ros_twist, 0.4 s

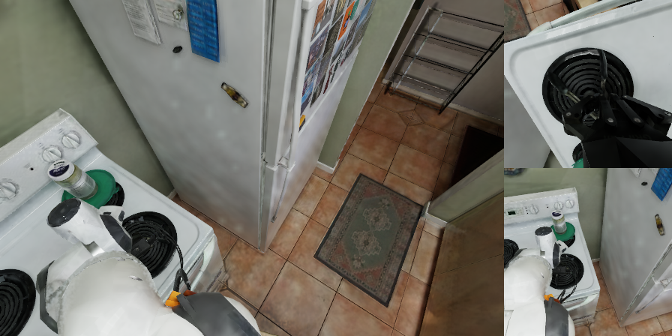R 236 462 38, -1 -2 -100, -84 54 -1, 9. Camera 130 35 878, 53 14 -84, 26 -97 0

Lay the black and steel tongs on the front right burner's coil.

twist: {linear: {x: 0.000, y: 0.000, z: 0.000}, angular: {x: 0.00, y: 0.01, z: -0.01}}
gripper: {position: 0.000}
